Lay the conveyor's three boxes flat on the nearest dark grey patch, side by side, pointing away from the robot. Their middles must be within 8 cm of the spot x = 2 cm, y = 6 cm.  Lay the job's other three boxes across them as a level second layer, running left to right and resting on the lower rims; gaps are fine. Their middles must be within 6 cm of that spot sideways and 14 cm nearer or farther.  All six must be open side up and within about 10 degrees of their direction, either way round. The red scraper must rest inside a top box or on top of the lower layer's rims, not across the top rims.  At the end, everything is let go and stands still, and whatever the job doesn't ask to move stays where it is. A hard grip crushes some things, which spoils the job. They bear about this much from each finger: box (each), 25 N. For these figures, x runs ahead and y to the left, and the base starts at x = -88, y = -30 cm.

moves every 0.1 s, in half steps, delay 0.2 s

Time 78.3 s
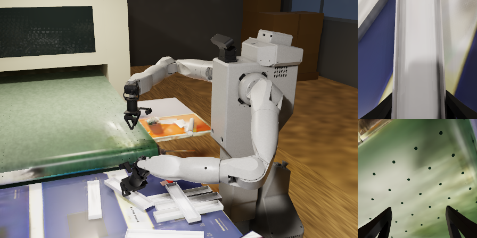C520 R438689733500600501482501402062e483632832 L441725625462582542574499567054e568678576 E500533

L502458501
L519448491499504502500
L534442479499510504500
L553464466499514502500
L561484458499516502500
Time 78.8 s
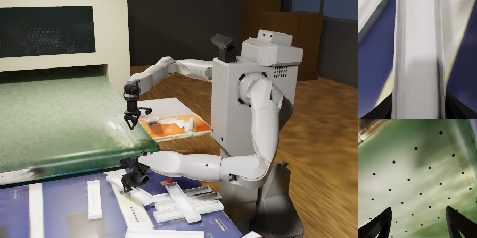C520 R438689733500600501482501402062e483632832 L445717625465582544577498564054e571674573 E500533

L566496458498516499500
L569498461498516499500
L570502465498516499500
L572504466498516499500
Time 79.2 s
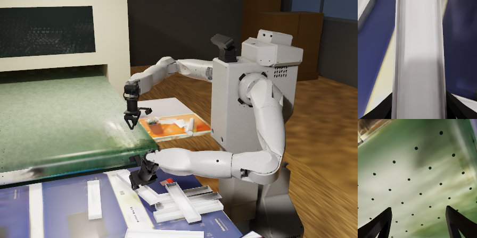C520 R438689733500600501482501402062e483632832 L457713617469582548583499555054e580667567 E500533

L572504464498516499500
L572504464500518500500
L570504463499518497500
L570504463499516497500
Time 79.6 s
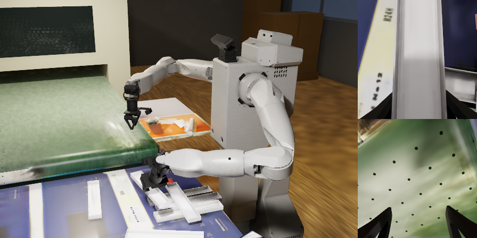C520 R438689733500600501482501402062e483632832 L470713611475582552590500544054e591660563 E500533

L562516469500514500500
L553528473498512499500
L538530485499508497500
L520532496
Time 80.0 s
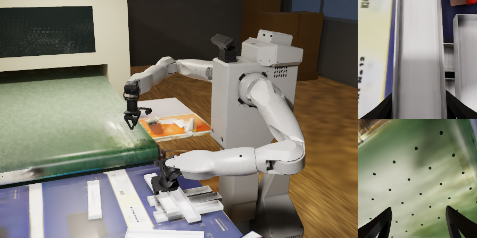C520 R438689733500600501482501402062e483632832 L482715605480582554594500535054e599655560 E500533

L507532498
L503532499
L502528501
L501522503
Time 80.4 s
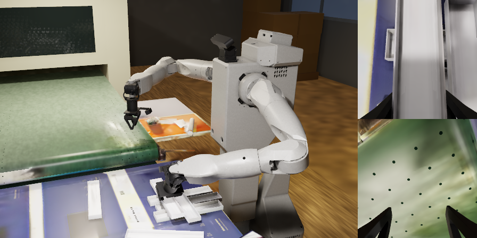C520 R438689733500600501482501402062e483632832 L485720604482582554594499534054e601655560 E500533

L499516502
L499518502
L499518502
L501520503
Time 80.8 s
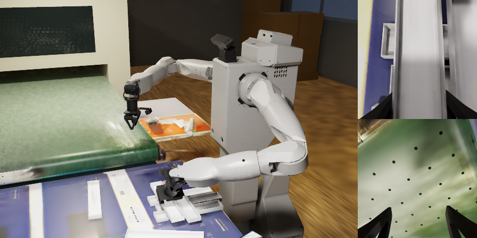C520 R438689733500600501482501402062e483632832 L485723604482582554594499534054e601656561 E500533

L501518503
L499510502
L499506502
L499504502
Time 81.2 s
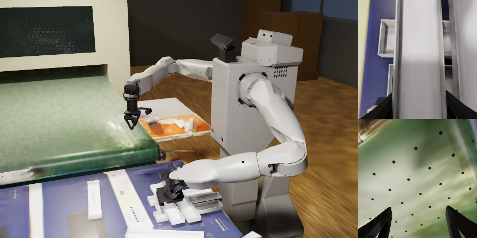C520 R438689733500600501482501402062e483632832 L485725604482582554594498534054e601657561 E500533

hold
hold
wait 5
L500500500500500500514
L500500500500500500509
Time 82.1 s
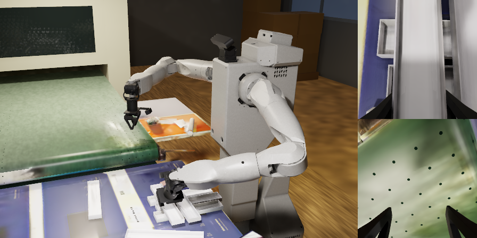C520 R438689733500600501482501402062e483632832 L485726604482582554594499533054e601657561 E500533

L500500500500500500505
hold
hold
hold
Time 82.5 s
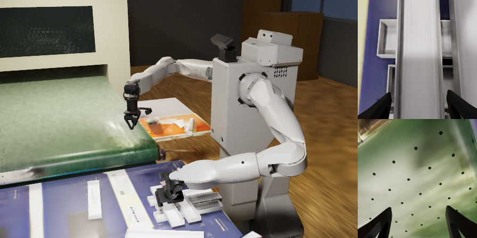C520 R438689733500600501482501402062e483632832 L485726604482582554594499533064e601656561 E500533

L500478500
L500456500
L492436499
L482422498497500501500
L456432501493502502509
L440450510490502499509
L424470520490502499506
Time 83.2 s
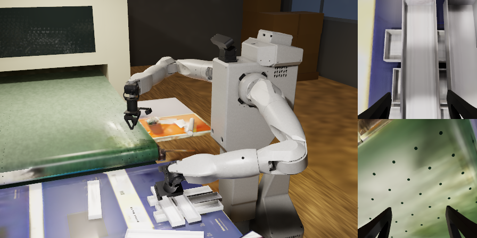C520 R438689733500600501482501402062e483632832 L484715605484584553595497532066e597656561 E500533

L420480527490504499500
L421490523490504497500
L420490521490504497500
L418486520488502498500
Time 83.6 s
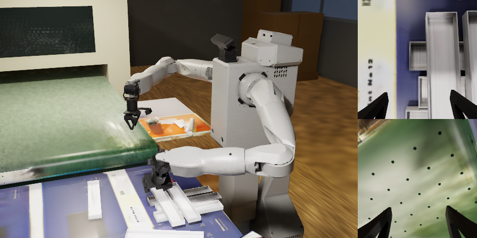C520 R438689733500600501482501402062e483632831 L470713607487588546595498531071e585660564 E500533

L420486521488502498500e412522531
L419486523490504499500e414518533
L419490524490504499500
L421490523488502498500
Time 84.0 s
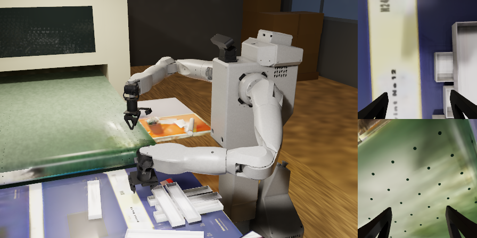C520 R438689733500600501482501402062e483632831 L455713610490592538596498529071e568664569 E500533

L420484521488502498500
L420484521490504499500
L420486521490504499500
L422486521488502498500
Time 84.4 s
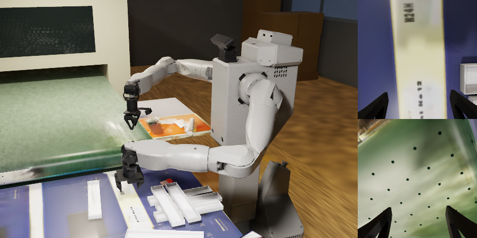C520 R438689733500600501482501402062e483632831 L441713613493595530596498528071e552665576 E500533

L421486523488502498500
L421486523488504498500
L421486523488504498500
L421486523488504498500e419462556
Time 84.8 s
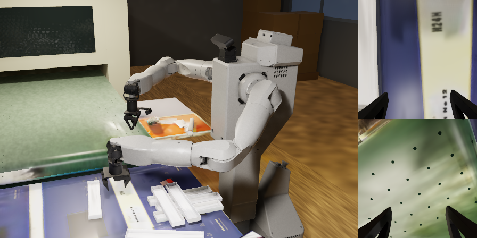C520 R438689733500600501482501402062e483632831 L427714616496598522596498526071e537662585 E500533

L423486524490504499500e423460557
L447480515
L455482515496500501500
L460494508494500498500
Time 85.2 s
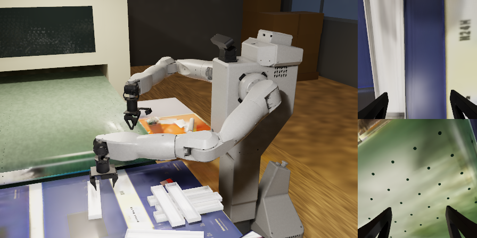C520 R438689733500600501482501402062e483632832 L414714620498599514597498524071e524658595 E500533

L459498504494500498500
L469496513496502499500
L477500512
L484506505497502501500
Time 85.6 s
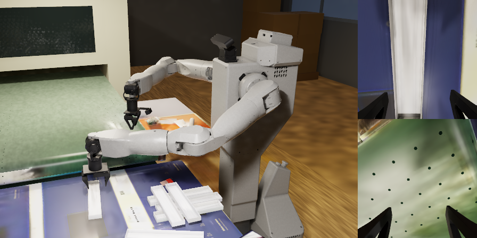C520 R438689733500600501482501402062e483632832 L407714621499599511597498524071e517656602 E500533

L489510501e488488511
L492510499e489488507
L490502499498498499500
L485498500
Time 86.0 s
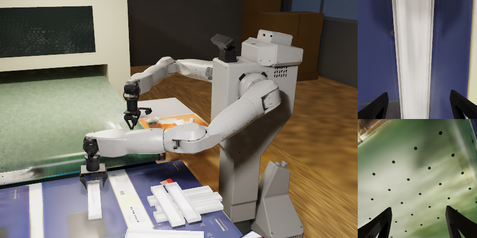C520 R438689733500600501482501402062e483632832 L406718622500600509597497522071e514655606 E500533

L487500507
L492500506
L497498501
L499496497
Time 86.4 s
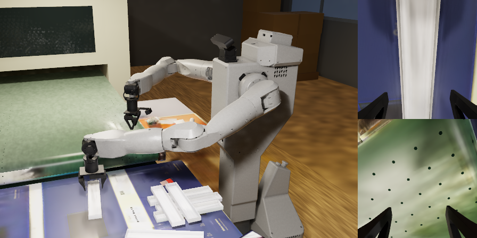C520 R438689733500600501482501402062e483632832 L404718623500600509597498523071e512655607 E500533

L499496497
L498496499
L499496497
L499496497
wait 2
L498512499500502500500
L498528499
L498542499
L502548507
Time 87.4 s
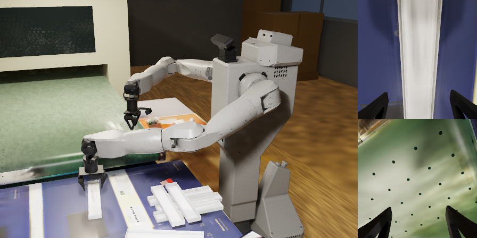C520 R438689733500600501482501402062e483632832 L403719621499600509597499523071e512655608 E500533

L506550508
L505544506
L503534503
L501528503
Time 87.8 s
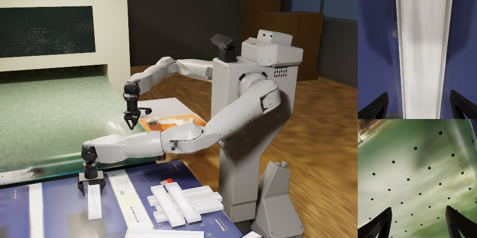C520 R438689733500600501482501402062e483632832 L403727621499600509597499523071e511658611 E500533

L503520505
L503516505
L503510505501502498480
L501506503500502500480
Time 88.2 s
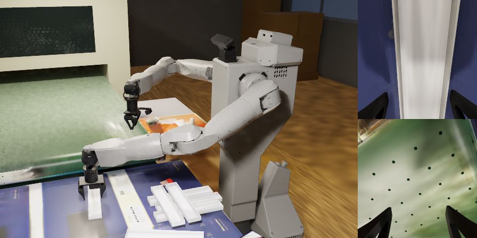C520 R438689733500600501482501402062e483632832 L403731622499600509597499523071e511659613 E500533

L501506503500502500489
L502504501
L503504503
L504504501
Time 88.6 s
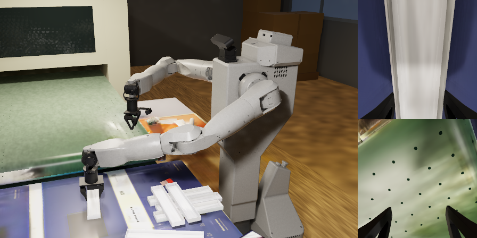C520 R438689733500600501482501402062e483632832 L403731622499600509598499522054e511659613 E500533

L502492501
L501480503
L501464503
L499454496
L496464492
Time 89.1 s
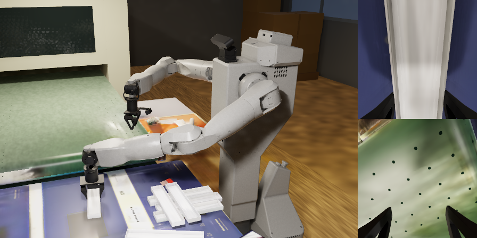C520 R438689733500600501482501402062e483632832 L404730623500600509598498521054e511659612 E500533

L494476494
L497488497
L498492499
L498494499
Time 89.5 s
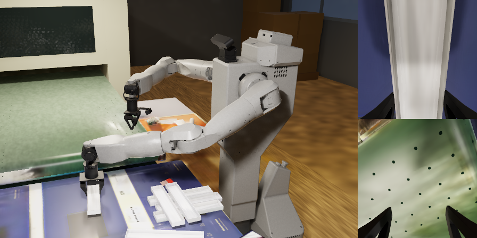C520 R438689733500600501482501402062e483632832 L403726622499600509598499521054e512657610 E500533

L498494499
L499496497
hold
L500478500
L501458498
L520448496
L538448493499498502500
L561468488
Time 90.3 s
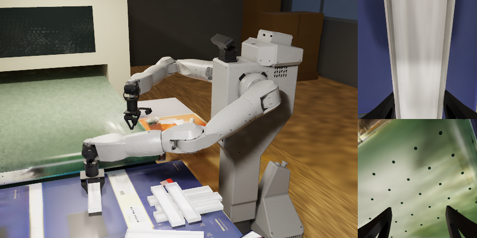C520 R438689733500600501482501402062e483632832 L405721623500600509598498521054e514656606 E500533

L569488482
L572498483500496500500
L577506489
L578506493
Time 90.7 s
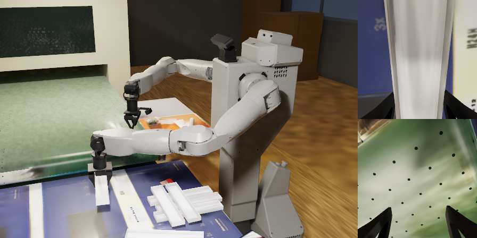C520 R438689733500600501482501402062e483632832 L416715622499600508597499523054e523655593 E500533

L575502494500498500500
L572500491e559490445
L572498491502498501500e560488450
L574500490
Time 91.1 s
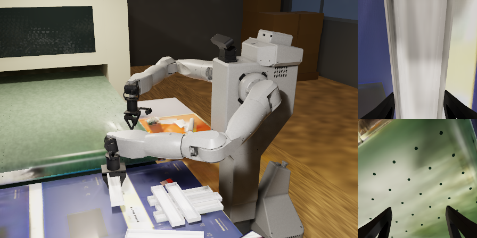C520 R438689733500600501482501402062e483632832 L431715622499600508597499524054e535655583 E500533

L571496489500496500500
L570496491
L573502494
L575504494500498500500
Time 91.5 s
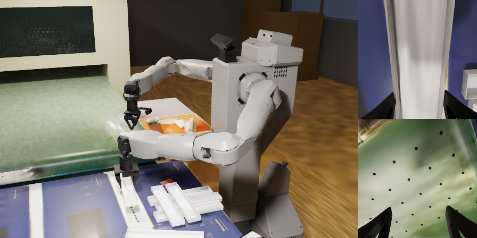C520 R438689733500600501482501402062e483632832 L445715620499600508597499526054e546654574 E500533

L575502494
L573500494502496501500
L571498493
L574500492
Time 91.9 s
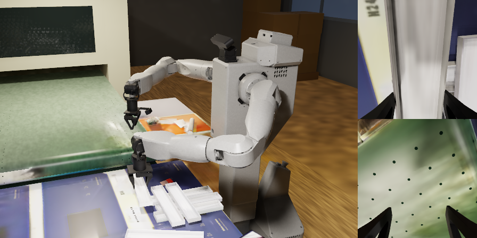C520 R438689733500600501482501402062e483632832 L460715620499600508596499527054e558653568 E500533

L574502492500498500500
L573500494
L573500494500496500500
L573500494
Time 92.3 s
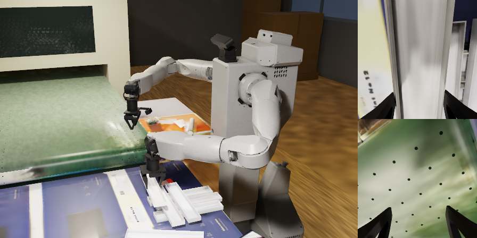C520 R438689733500600501482501402062e483632832 L474715619499600508596499528054e571652563 E500533

L574500492
L574500492501498498500
L573500494
L571500493500496500500
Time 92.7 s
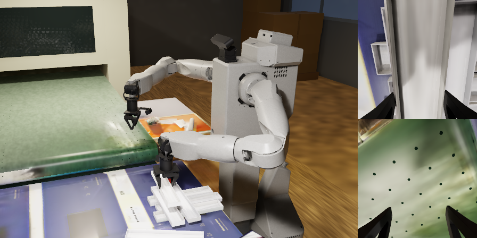C520 R438689733500600501482501402062e483632832 L488715618499600508596498529054e583649560 E500533

L573500494
L576500492
L576500492500496500500
L573498494
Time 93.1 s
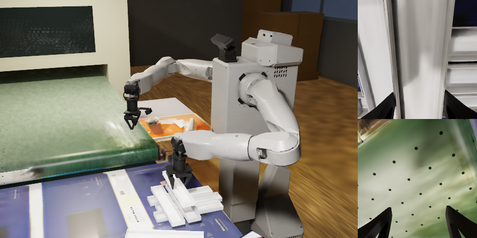C520 R438689733500600501482501402062e483632832 L502714617499600508595498531054e596645558 E500533

L575500494
L565516493
L552530495501498498500
L536528499
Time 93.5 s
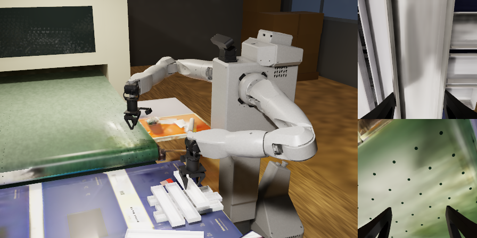C520 R438689733500600501482501402062e483632832 L515714616497600508595500532054e608640557 E500533

L520530502
L508528502
L503528503
L503526503
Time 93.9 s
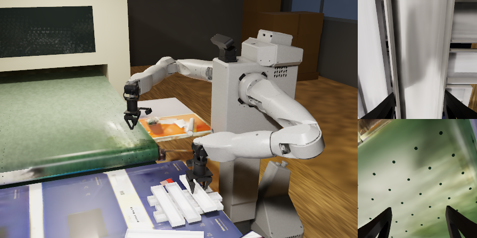C520 R438689733500600501482501402062e483632832 L520720615498600508594499533054e612639558 E500533

L499522504
L499516504
L499514502
L499516502
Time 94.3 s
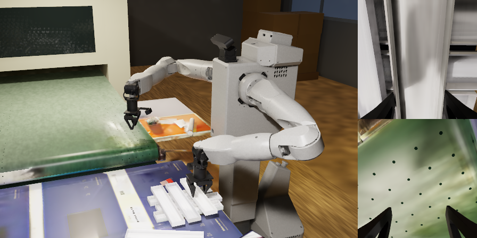C520 R438689733500600501482501402062e483632832 L520724615498600508594499533054e612640558 E500533

L499518502
L501514504
L501508504
L499504502
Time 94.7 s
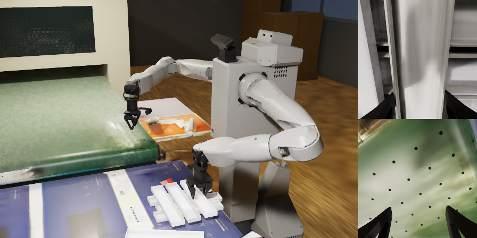C520 R438689733500600501482501402062e483632832 L520726615499600508594499533054e612641558 E500533

hold
hold
hold
hold
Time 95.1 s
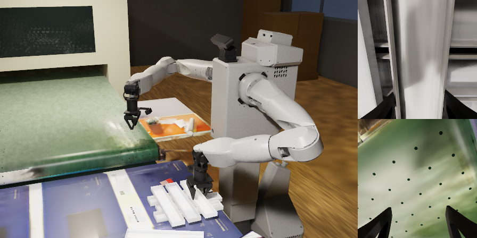C520 R438689733500600501482501402062e483632832 L520726615498600508594499533054e612641558 E500533

L499502502500500500510
L499500502500500500510
L500500500500500500507
hold
hold
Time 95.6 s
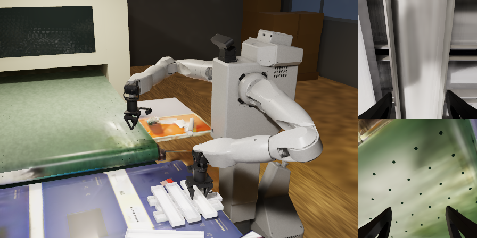C520 R438689733500600501482501402062e483632832 L520727616498600508594499533062e611641558 E500533

hold
L500478500
L500458500
L497442503500504500500
L486428504497506503500
L474440521495520503500
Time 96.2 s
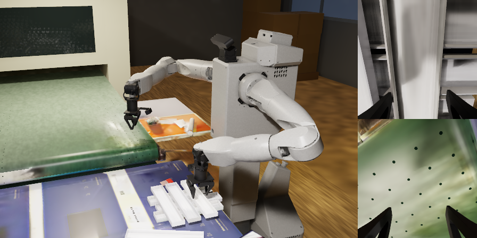C520 R438689733500600501482501402062e483632832 L522722617501600510595496532062e611640558 E500533

L468456536493532502500
L460472548495540503500
L460482554495542503500
L463490551493540502500
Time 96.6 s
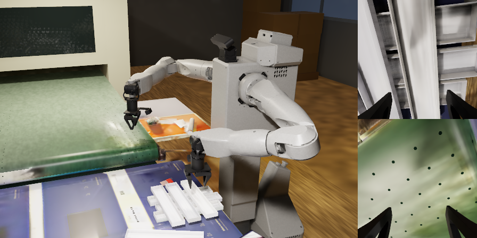C520 R438689733500600501482501402062e483632832 L517713621502600505599497515062e605641557 E500533

L465494552493540502500
L463494551495540503500
L463494549495540503500
L462494547494538505500
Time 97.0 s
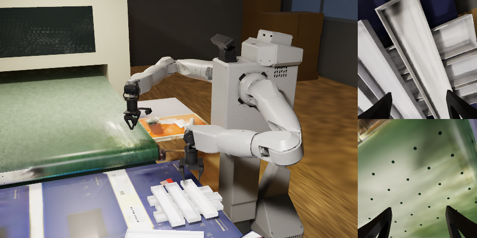C520 R438689733500600501482501402062e483632832 L512712631503600500599498487062e592647559 E500533

L462494547494538505500
L464494547494538505500
L464496547494540505500
L464496547494540505500
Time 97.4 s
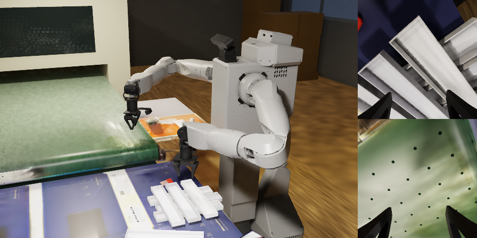C520 R438689733500600501482501402062e483632832 L506712639500600496592498461062e579650561 E500533

L464496547494538505500
L464494547494538506500
L464494547494538506500e435490519
L466496548494538506500e437486520
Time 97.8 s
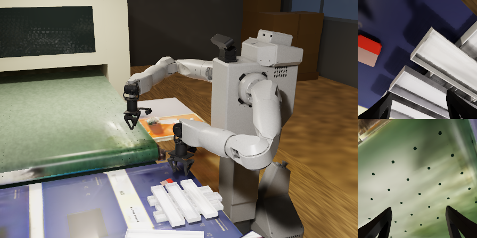C520 R438689733500600501482501402062e483632832 L500713648496600493578499438062e567652565 E500533

L460490546495540509500
L459492544497536510500
L469500536498530508500
L478504529497524503500
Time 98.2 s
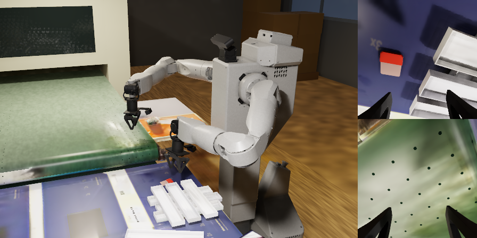C520 R438689733500600501482501402062e483632832 L494712657490599491559499419062e557652568 E500533

L486500517499514502500
L489502509499508504500
L491508508499506504500
L494512506
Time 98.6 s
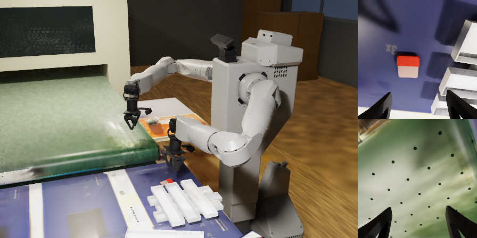C520 R438689733500600501482501402062e483632832 L491714661487599492549499413062e552653571 E500533

L494512506499506502500
L493512508499506502500
L496514507500506500500
L496512507
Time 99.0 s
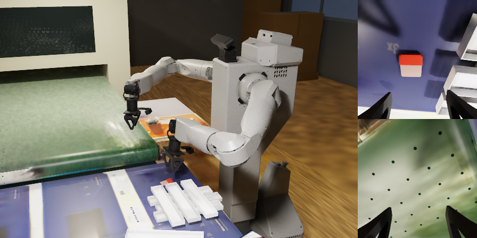C520 R438689733500600501482501402062e483632832 L490716661486599491547499411062e551654571 E500533

L497504503
Le503510503
Le504510501
hold
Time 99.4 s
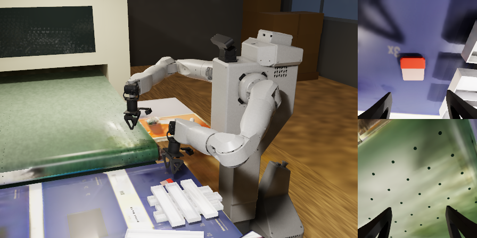C520 R438689733500600501482501402062e483632832 L490718662486599492545499411062e551655572 E500533

hold
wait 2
L496514507
L492528512
L495542515
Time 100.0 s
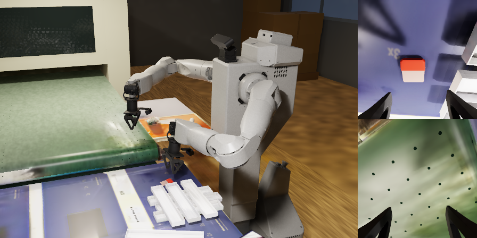C520 R438689733500600501482501402062e483632832 L489718662486599492545499411062e551656573 E500533

L500550513
L504548508e509540511
L503542503e513540511
L507536504
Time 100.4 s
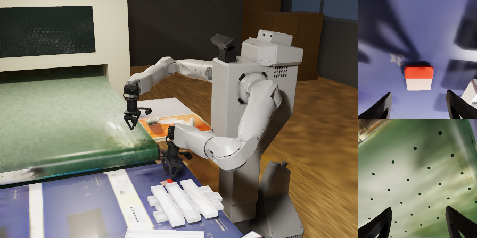C520 R438689733500600501482501402062e483632832 L488726664485598491545499411062e550660575 E500533

L506528502
L499518502
L499512502
L501506503500500500475e507516504
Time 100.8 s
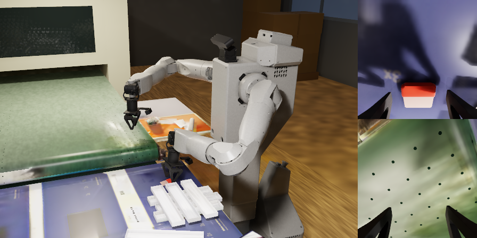C520 R438689733500600501482501402062e483632832 L488731664486599492545499411062e552665576 E500533

L503506503500502500475e507514504
L505506504501500498485
L503502503
hold
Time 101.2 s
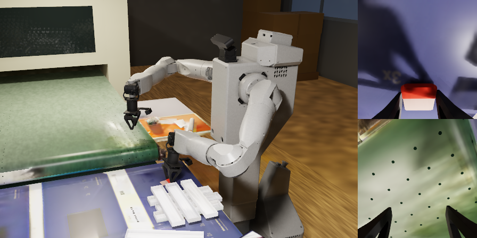C520 R438689733500600501482501402062e483632832 L488732664485599491545499411039e552666576 E500533

hold
L499488502
L500476500
L502464501
L498454499
L494466498
L497486497
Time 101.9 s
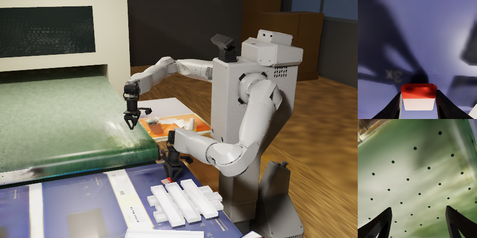C520 R438689733500600501482501402062e483632832 L489728665487599492544498410039e552665576 E500533

L501498496
L503500497
hold
hold
